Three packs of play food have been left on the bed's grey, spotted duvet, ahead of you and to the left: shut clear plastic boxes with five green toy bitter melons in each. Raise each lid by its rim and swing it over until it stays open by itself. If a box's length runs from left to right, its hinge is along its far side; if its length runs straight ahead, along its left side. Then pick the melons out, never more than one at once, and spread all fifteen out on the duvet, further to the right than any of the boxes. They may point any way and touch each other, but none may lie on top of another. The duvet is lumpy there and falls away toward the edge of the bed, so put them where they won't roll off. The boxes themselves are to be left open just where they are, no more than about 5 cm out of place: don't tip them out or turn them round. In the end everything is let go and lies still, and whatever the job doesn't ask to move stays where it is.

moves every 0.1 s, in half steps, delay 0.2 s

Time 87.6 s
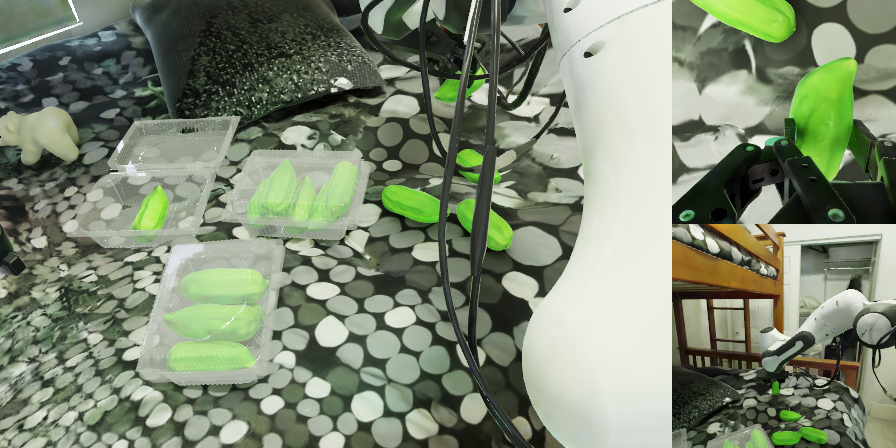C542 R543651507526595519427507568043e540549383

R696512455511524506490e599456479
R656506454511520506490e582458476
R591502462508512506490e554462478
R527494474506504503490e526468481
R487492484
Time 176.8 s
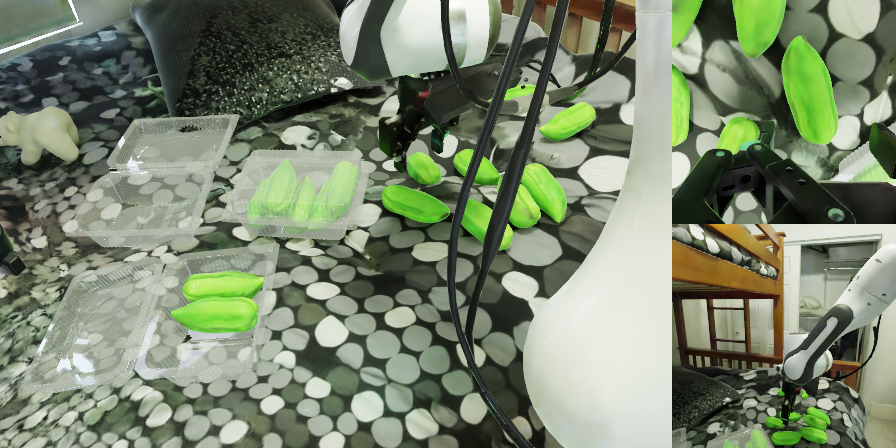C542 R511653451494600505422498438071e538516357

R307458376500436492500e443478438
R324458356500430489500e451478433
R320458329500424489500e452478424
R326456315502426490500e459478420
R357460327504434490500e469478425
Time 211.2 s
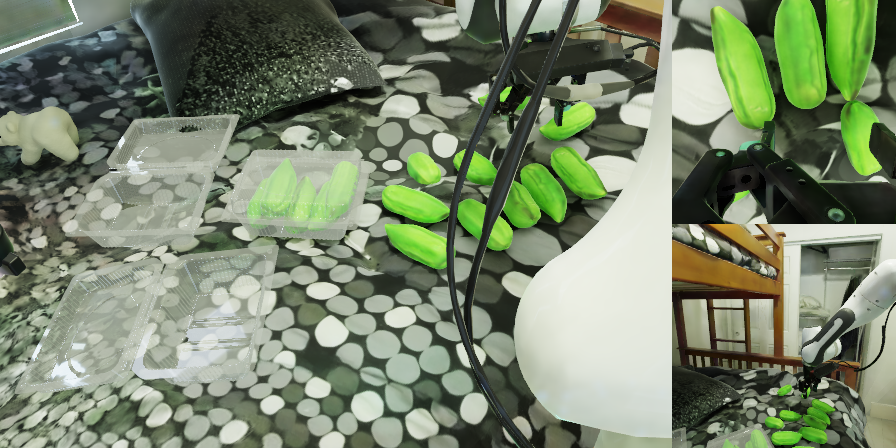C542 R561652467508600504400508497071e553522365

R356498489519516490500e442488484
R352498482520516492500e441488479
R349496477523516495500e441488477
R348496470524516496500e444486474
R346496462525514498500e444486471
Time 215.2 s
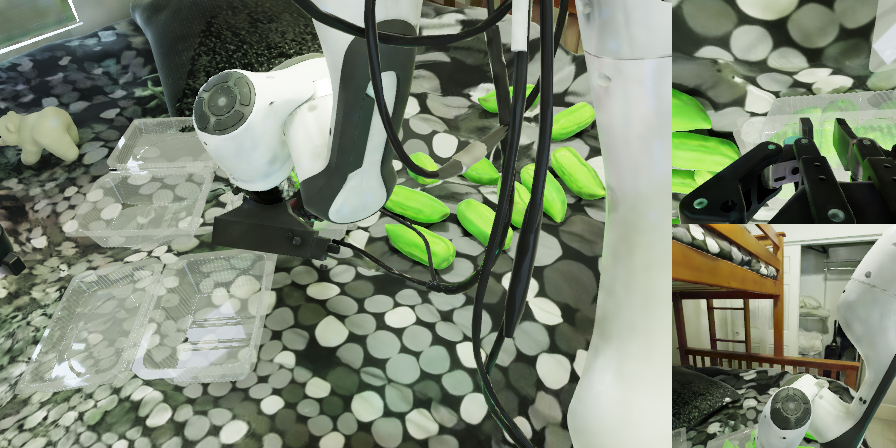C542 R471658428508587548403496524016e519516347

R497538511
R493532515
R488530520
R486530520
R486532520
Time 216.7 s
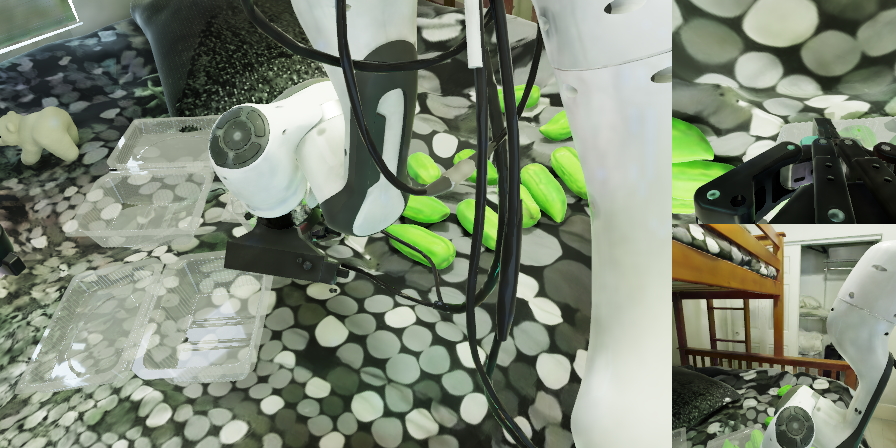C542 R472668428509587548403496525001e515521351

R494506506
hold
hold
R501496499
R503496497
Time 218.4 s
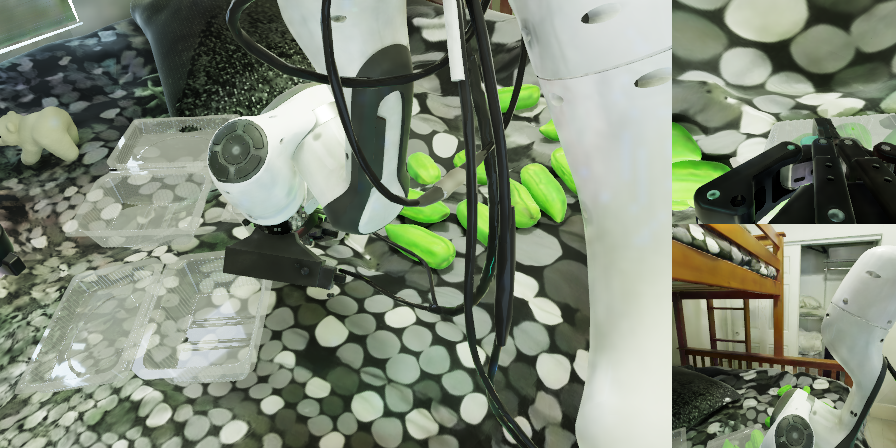C542 R471669430508585552403495524001e512523352

R507496524504502496500
R505494526504502496500
R505490526503502494500
R505484526503500494500
R507476527
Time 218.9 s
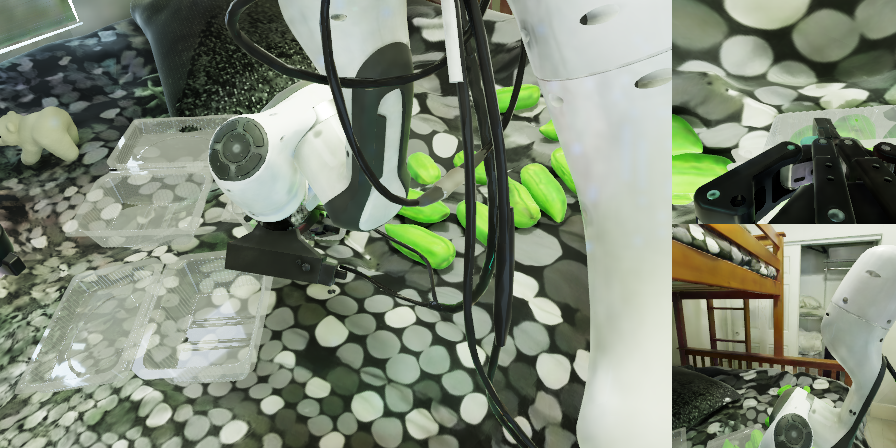C542 R472668432509584553403495525001e512523351

R510466527
R512450530
R514436534
R516424534500500494500
R519416531500500494500
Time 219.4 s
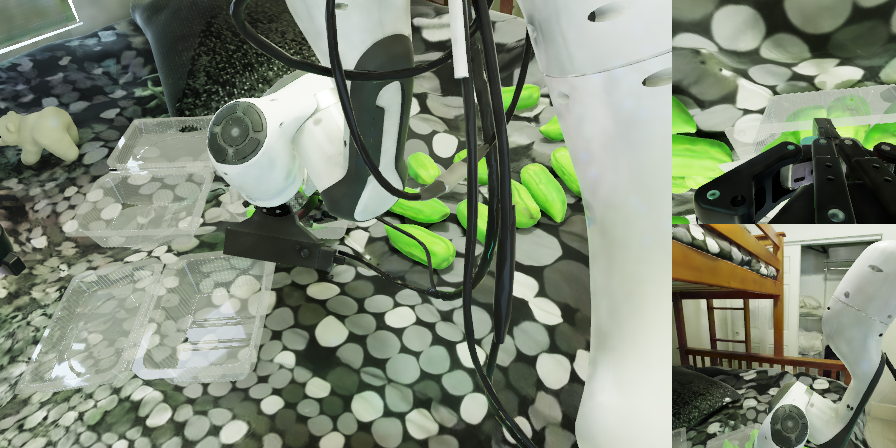C542 R472664436508584554403494525001e514521351

R522414531499502493500
R525414531497502491500
R526418536490500493500
R526420541485500496500
R528428551477498497500
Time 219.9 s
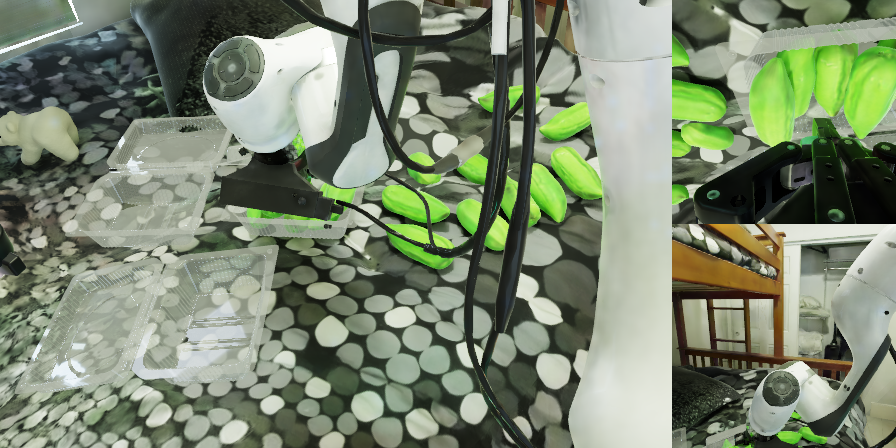C542 R473648445508583555403493525001e520516348

R526432561475498497500
R522444568472496500500
R517452572470496501500
R509474550476496498500
R506486555475496500500
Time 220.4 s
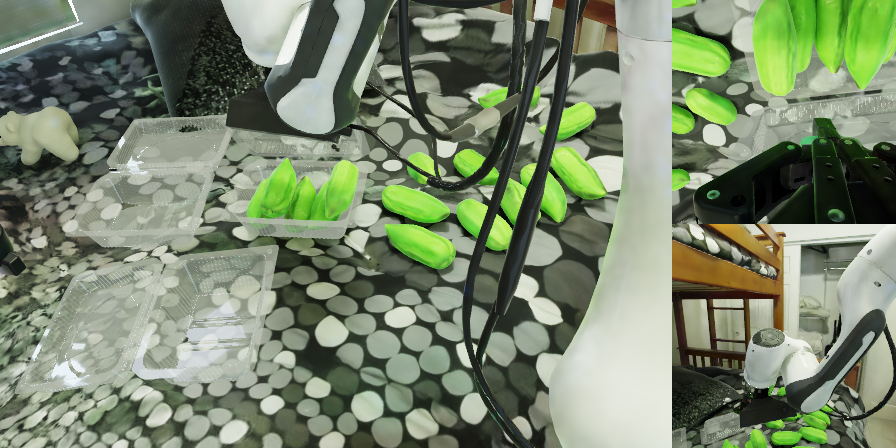C542 R476635455506588546404493526001e528513348

R503496561470496501500
R498506549475496500500
R498508564473494504500
R498512572469494505500
R499518585465494507500
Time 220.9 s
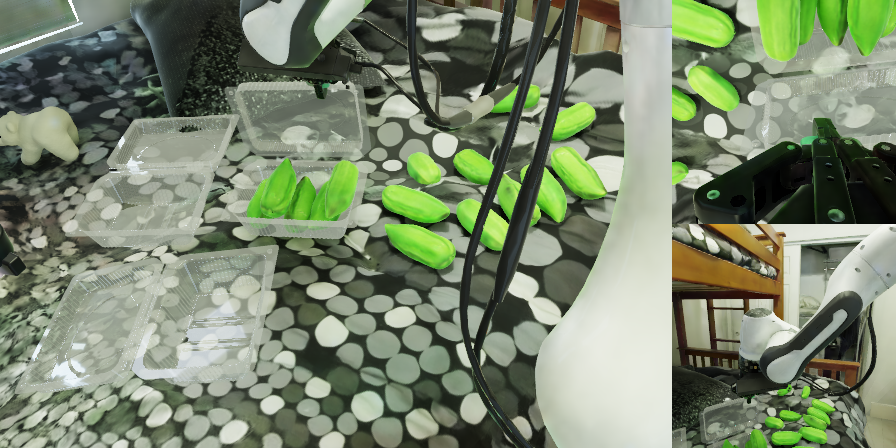C542 R481627467505594535404495527001e531516353

R499522596466496508500
R492528583472496508500
R471540534473492507540
R454550484476490507540
R443552447476488504540
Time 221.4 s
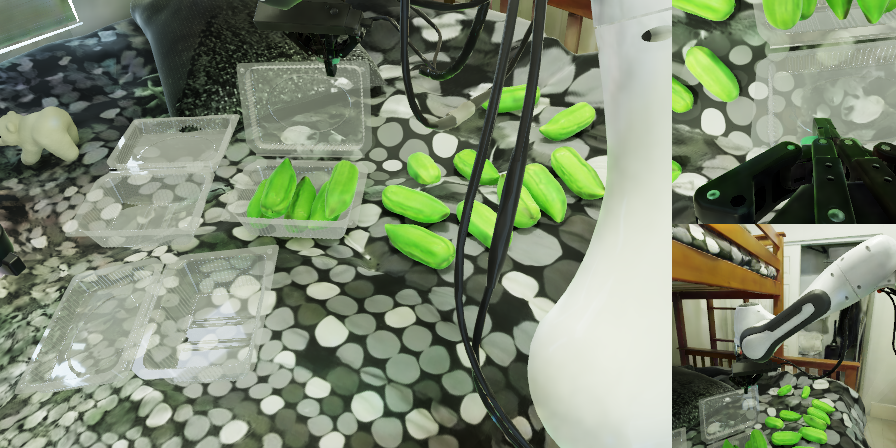C542 R484627481503597522404497527002e531524364

R442548428476488504540
R446544421477488503540
R452544416477488503540
R457544416477490503531
R464540420479490504523
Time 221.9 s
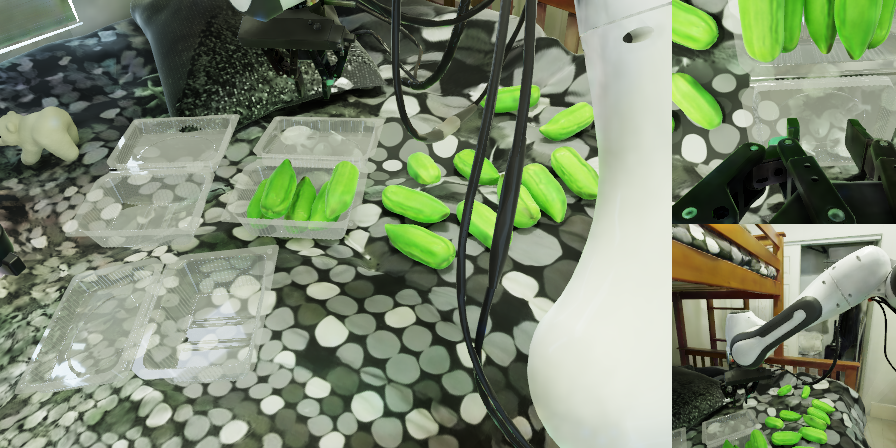C542 R476633476502599515403498523039e529529367

R470534429480492503514
R481524446483494503505
R485518450484494501500
R485516453486494503500
R485516453486494503500
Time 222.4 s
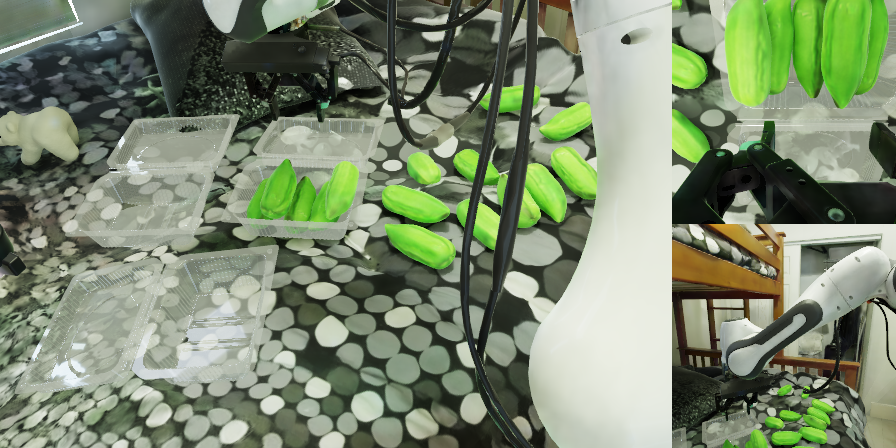C542 R470639466501600508402500519071e527529367

R485516453486494503500
R487514455486494503500
R488514456486496503500
R486512457486496503500
R488510459486496503500
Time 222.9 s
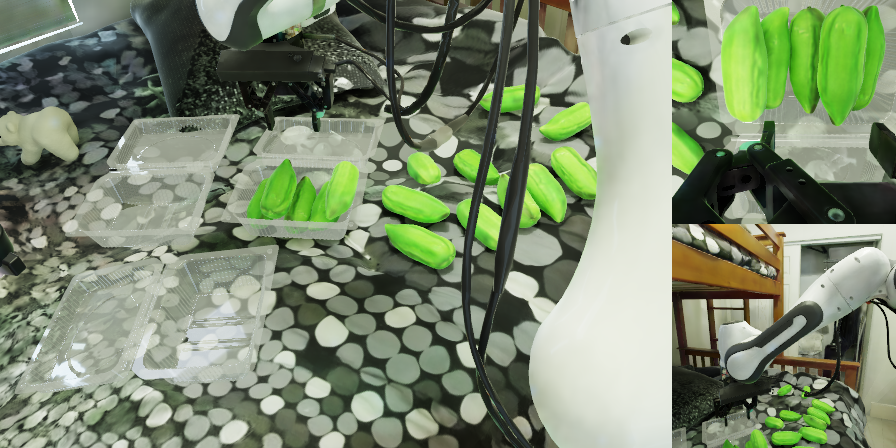C542 R468641463501600506402500518071e527529366

R491508465487496501500
R493506467489496503500
R496506470489496503500
R498506472489496503500
R498504472489496503500
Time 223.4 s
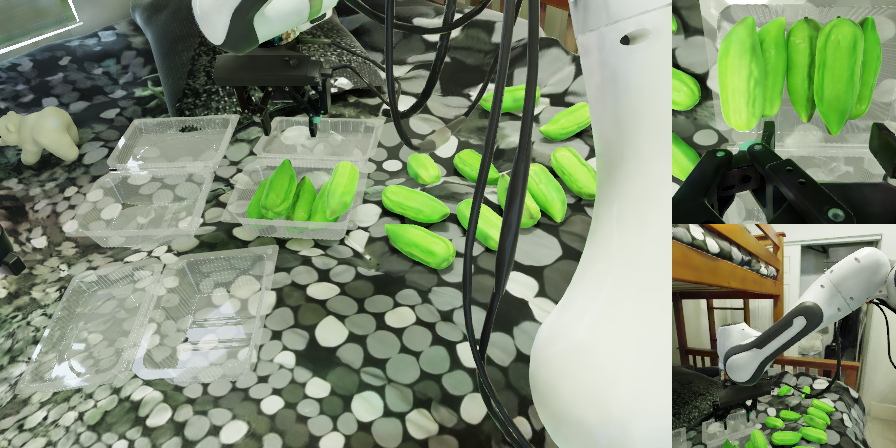C542 R467642461501600505401500517071e526529366

R497502477490498501500
R499500484494498500500
R500498492
hold
hold
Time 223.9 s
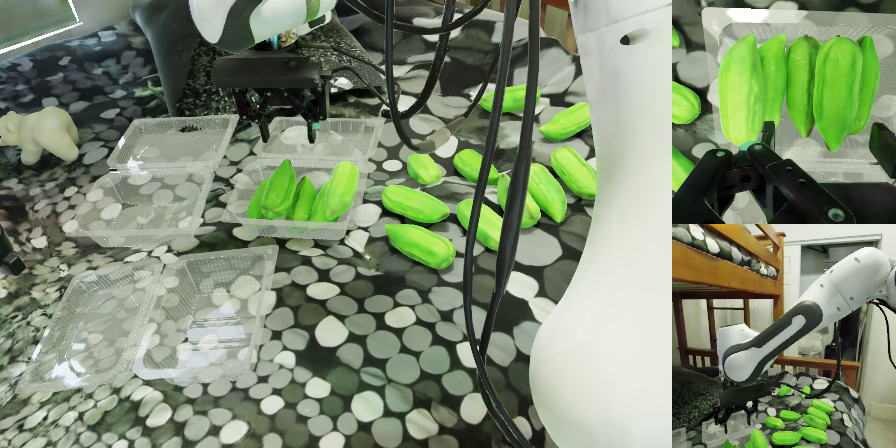C542 R466643457500600501401500516071e526529366

hold
hold
hold
hold
hold
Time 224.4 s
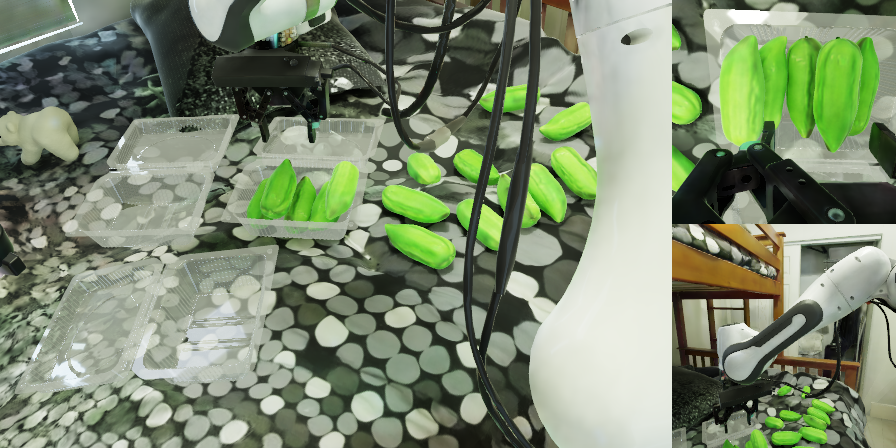C542 R466643457500600500401500515071e527528366

R523510497499504499493
R545520498499508496493
R564528497499510493495
R574530498500512492500
R572534500502512490500
R568538501503512492500
R554550504504510493500
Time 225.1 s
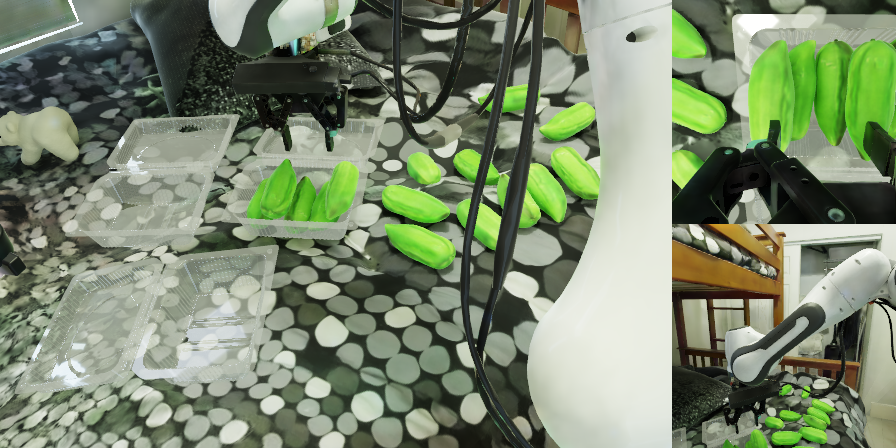C542 R475647456503600497402504519064e529528366

R540560506507508496500
R524572510509506497500
R511582514509504497500
R504580518509504497500
R500576520510502499500
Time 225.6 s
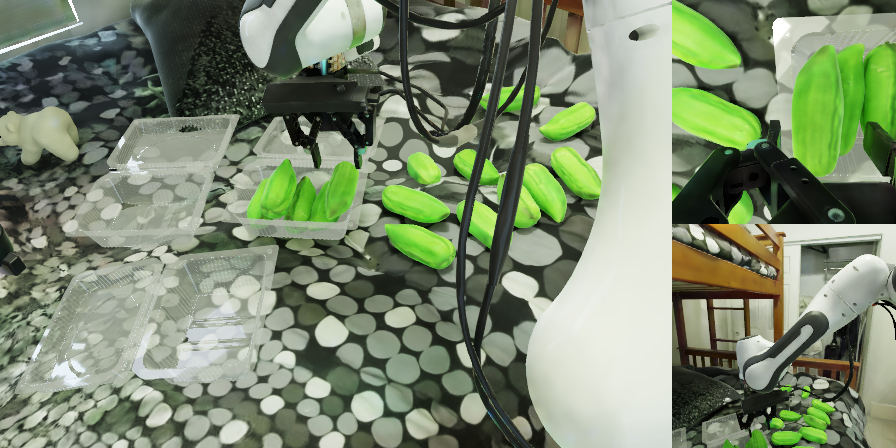C542 R485655453506600494403507522064e530528367

R498560524510502499500
R498546524510502499500
R497530525510502496500
R497520525510504496500
R495516527510504496500
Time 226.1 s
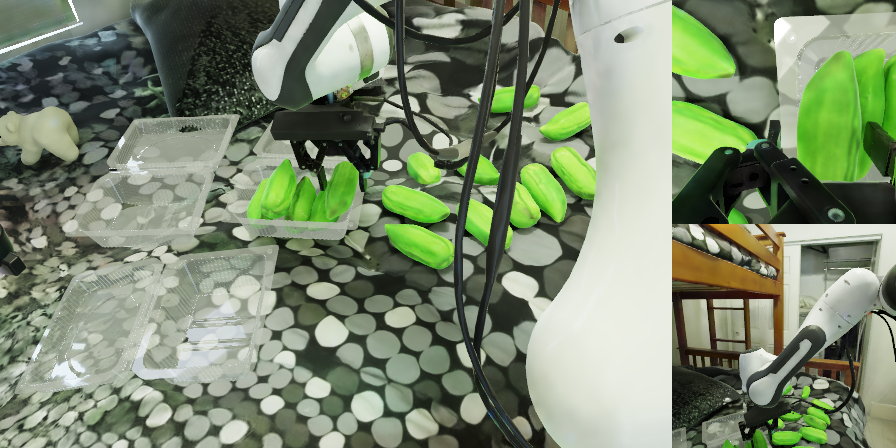C542 R486665452505600494403507522064e530532370

R494516525510502499500
R494516525510502499500
R494516525509502497500
R497514520507502499460
R496512515504502499460
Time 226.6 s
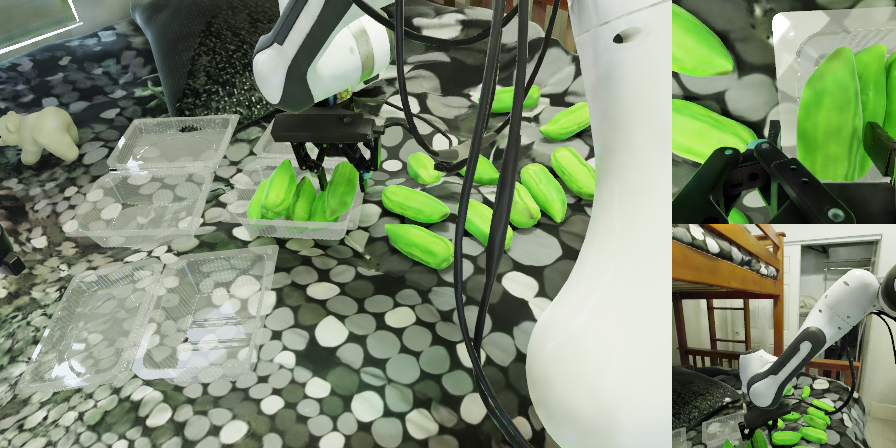C542 R486666453506600496403506523064e530532371

R494506511504500499460
R497502508501500499460
R499502504500500500460
R500502503500500500460
R500502500500500500460
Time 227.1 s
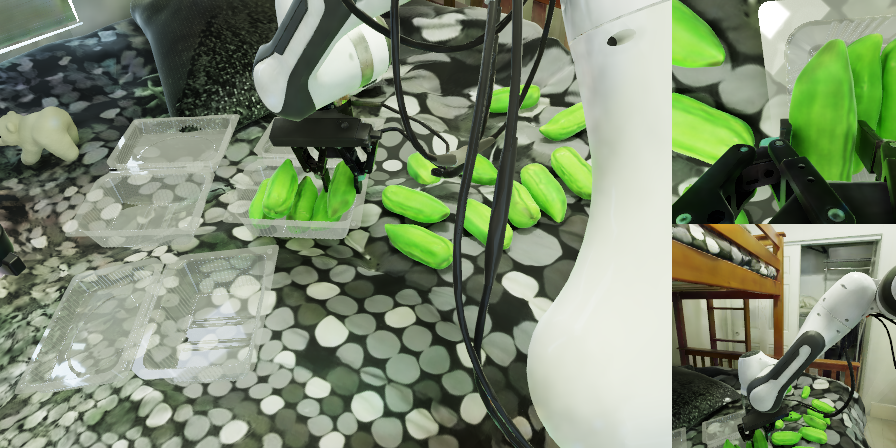C542 R485667455507600499403507524049e529534371

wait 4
R500492497
R500482497
R500442497
R500402497
R503404494
R506422486
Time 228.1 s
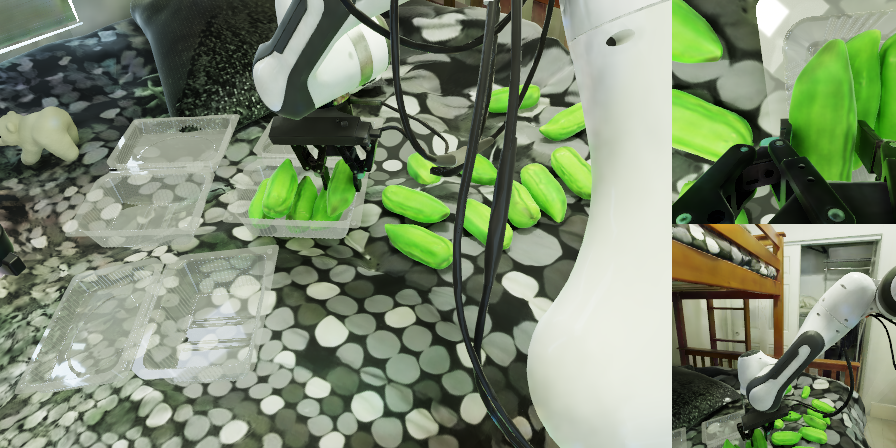C542 R485666457506600500403506524049e529533371

R507448479494500500490
R507472476492500500490
R507482473492500500490
R506482475493500501490
R503480480
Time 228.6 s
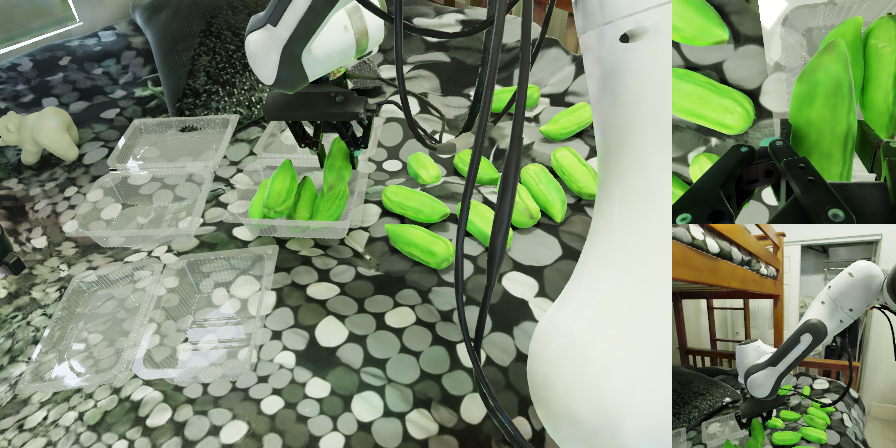C542 R484657458507600501403507524049e529530369

R504482485
R504486487
R503494492
R501500496
hold
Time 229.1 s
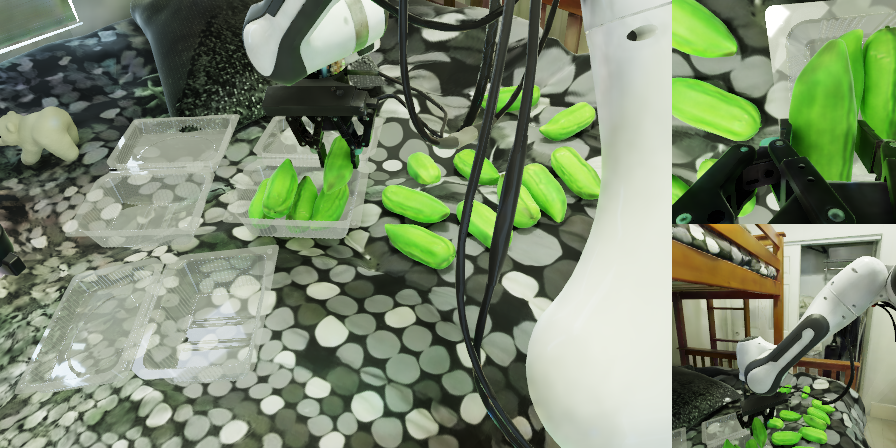C542 R485655456507600499403507525049e530528367

R499504501
R499502504
R499502504
R499502504
R497502506
R497502506
R497502506
R497502506
R514480514501504501490
R529456524501506501490
R553462538503512503490
R570474543501516504490
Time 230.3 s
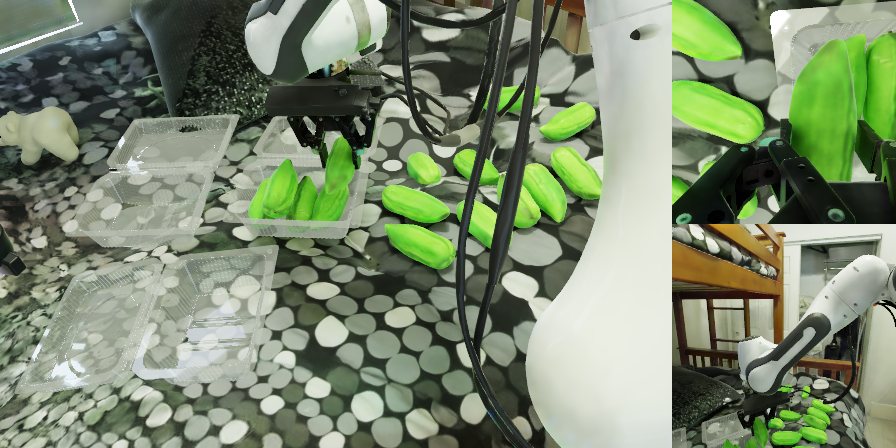C542 R486654456506600498403506525049e531527367

R581492544501520504490
R584506546501520504490
R581510549503520506490
R576514552506520506490
R573518558506520506490
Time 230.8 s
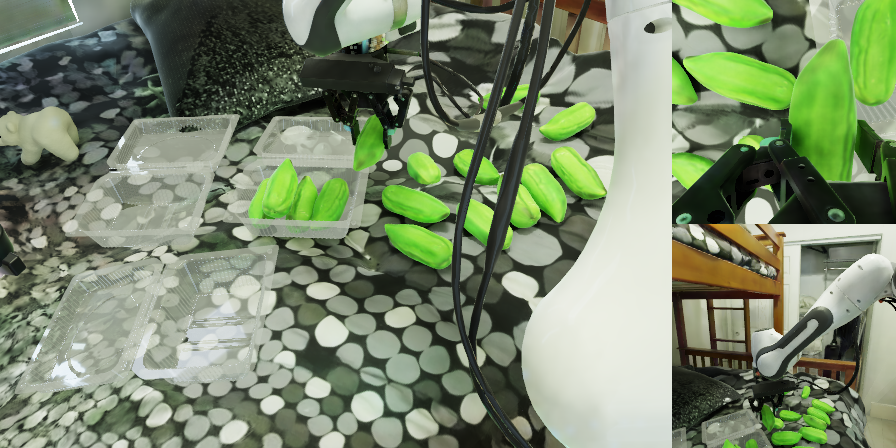C542 R500650463503600499406503535049e537526367

R571522559506520506490
R571524562504520507490
R571524565504520507490
R571524565506520506490
R573524566506520506490
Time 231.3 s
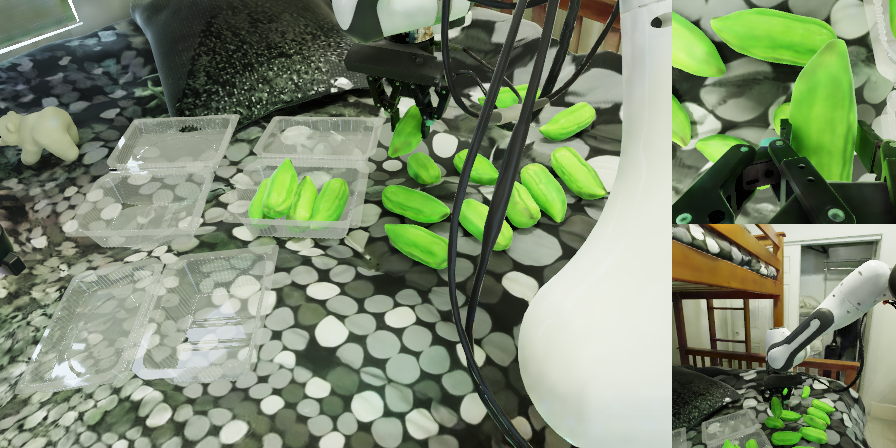C542 R516652471499600501412499548049e543528370

R571524565506520506490
R573524566506520506490
R574524568507520507490
R574526568507520507490
R574526568506520506490
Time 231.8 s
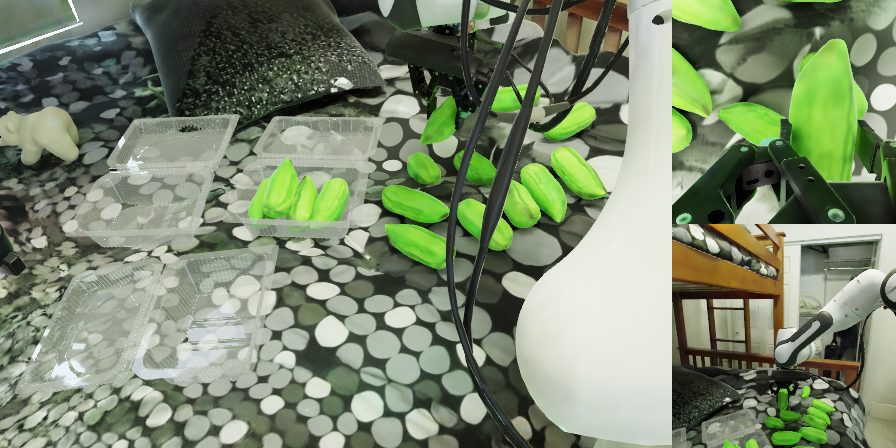C542 R531654480495600503420494559049e548532374

R574526568506518506490
R574526568506518506490
R575526566504520507490
R575526566503520506490
R577526565503520506490
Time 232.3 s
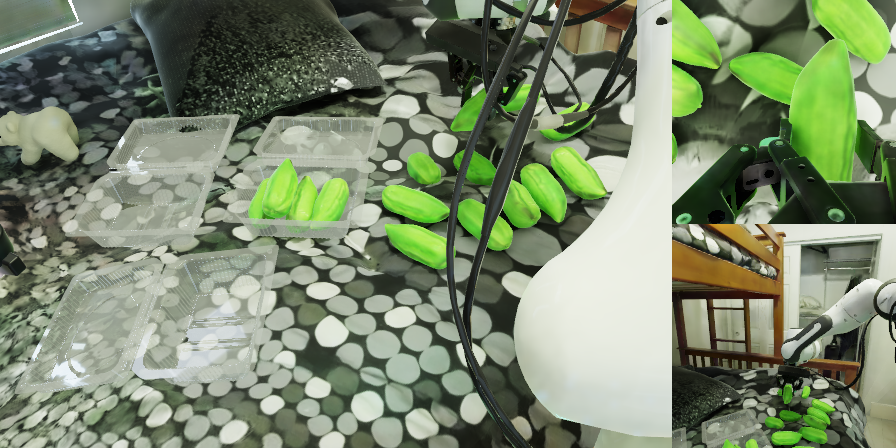C542 R546656489491599508428488569049e555538378

R575526563503520506490
R576528560500520506490
R576526558500520506490
R576526558498520507490
R573534558498522507490
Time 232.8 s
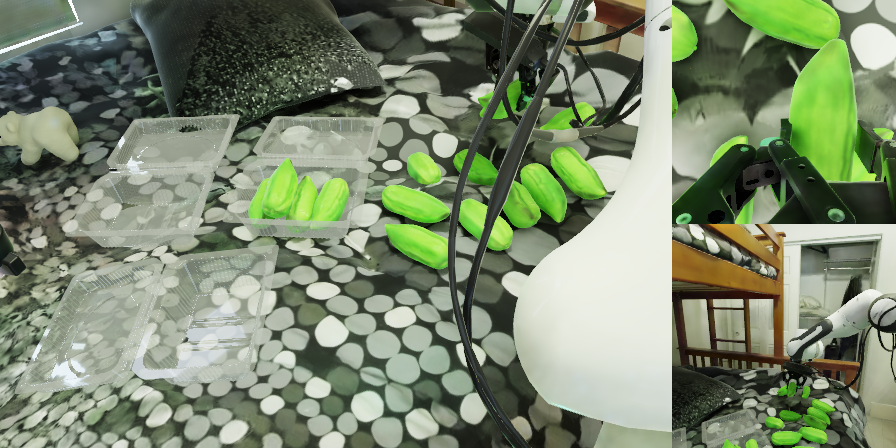C542 R561658499488598513439483577049e561547382

R571544556500522506490
R552556547499518504490
R535566536499512501490
R514566526497508500490
R503560517497506500490
